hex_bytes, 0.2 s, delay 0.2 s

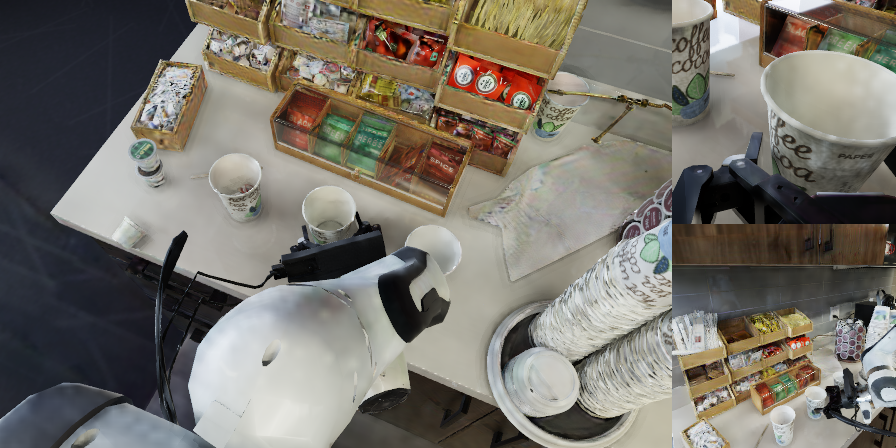R -14 786 420, -21 34 91, 97 -7 25, 88. Camera 848, 0 88 47, 100 0 0

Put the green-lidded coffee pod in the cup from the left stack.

8C976D6748987CA72800F
